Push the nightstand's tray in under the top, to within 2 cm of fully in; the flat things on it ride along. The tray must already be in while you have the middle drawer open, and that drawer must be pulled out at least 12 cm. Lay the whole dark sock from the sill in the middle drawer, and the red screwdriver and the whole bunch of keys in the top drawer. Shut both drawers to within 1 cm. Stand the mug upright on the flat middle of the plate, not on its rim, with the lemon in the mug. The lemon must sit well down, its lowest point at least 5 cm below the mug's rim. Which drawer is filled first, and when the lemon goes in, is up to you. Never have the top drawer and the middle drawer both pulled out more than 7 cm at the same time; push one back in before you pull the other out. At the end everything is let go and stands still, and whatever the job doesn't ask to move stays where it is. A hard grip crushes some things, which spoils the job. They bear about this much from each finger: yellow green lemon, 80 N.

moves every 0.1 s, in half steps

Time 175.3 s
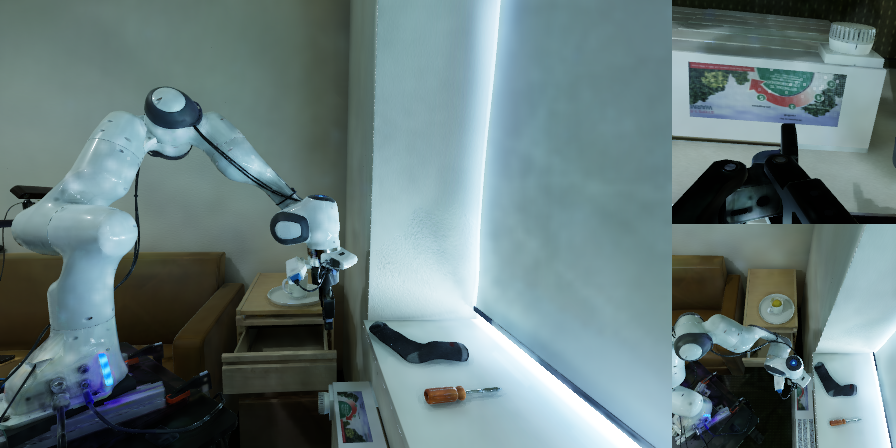C508 R496599471504600507484493599055e397467469

R669482384488496499500
R669490384485496500500
R666496386485496502500
R667496384485494502500
R669496384485494502500
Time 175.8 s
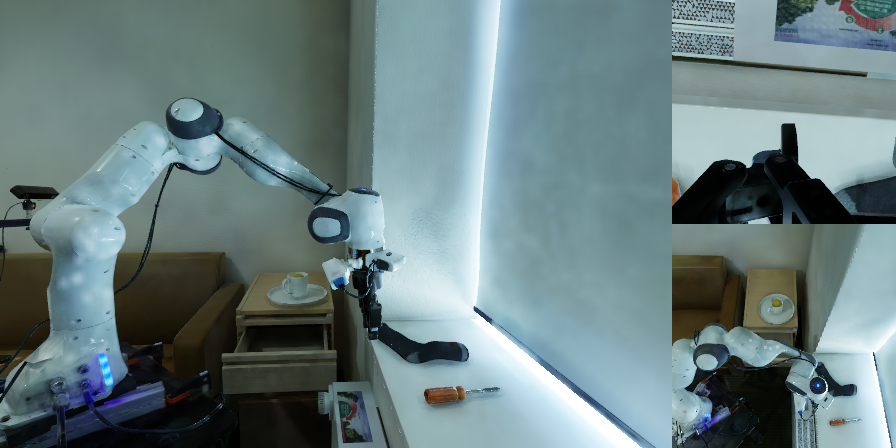C508 R524594448506600507484494599055e415476464

R669496384485494502500
R666498386486494505500
R663498389486494505500
R642504406486494505500
R621508423486494506500
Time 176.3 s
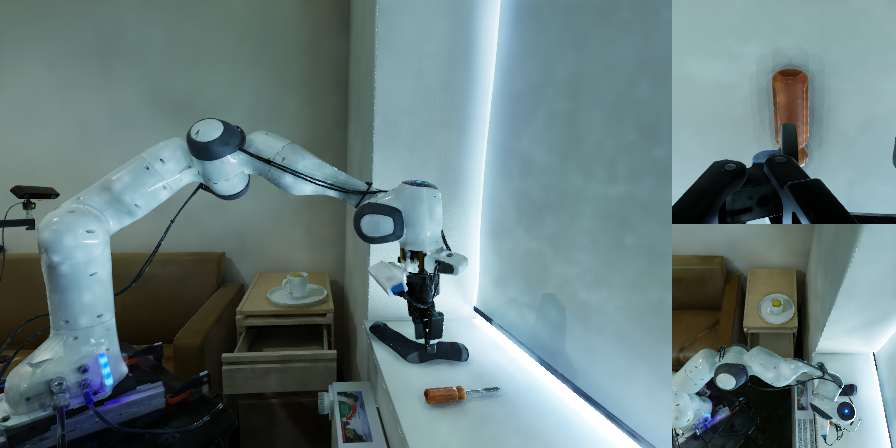C508 R550590425508599506484495599055e433491452

R578516459486494506500
R547520488486494506500
R523520508486496506500
R510516517488498507500
R506512516490500508500
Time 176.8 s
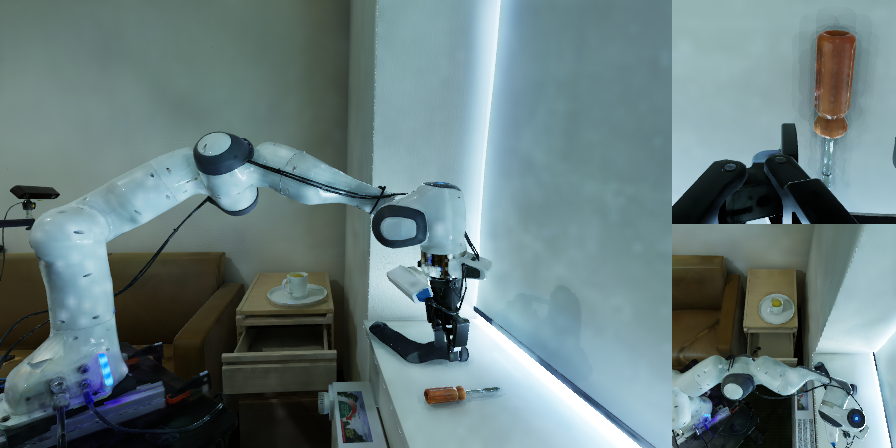C508 R558591420508600505481497598055e439499445

R503510511490500508500
R504508507488502505500
R506506502491502504500
R504502499493502502500
hold
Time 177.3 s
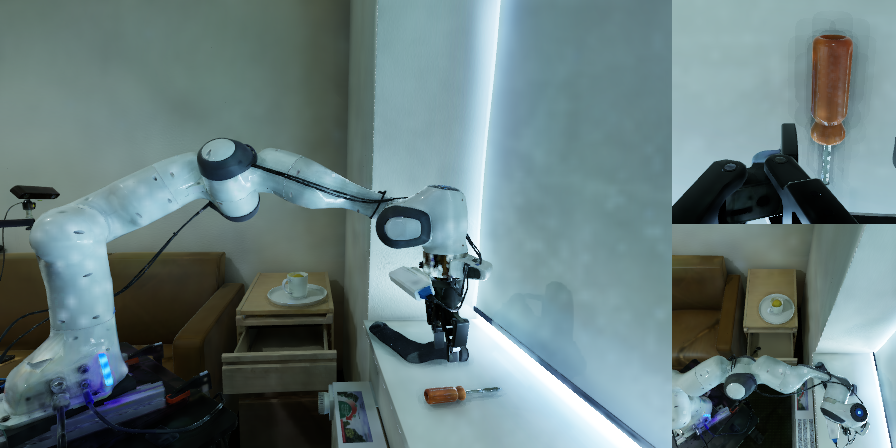C508 R558593422505600500482501598055e440502446

R501496498
R499496498
R498496499
R498498501
R497498503
R497498503
R497498503
R497498503
R498498501e498494501
R500500500e499498502
Re500500500
Re500500500
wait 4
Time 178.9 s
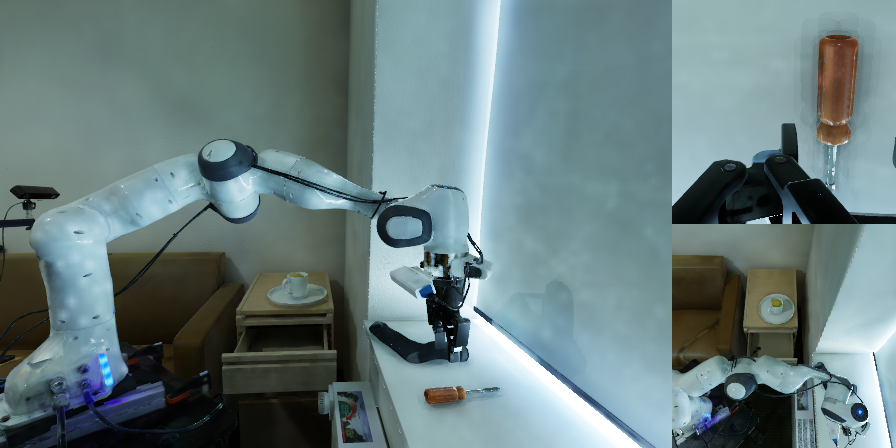C508 R558593421504600499482502598055e440503446

hold
hold
hold
hold
hold
hold
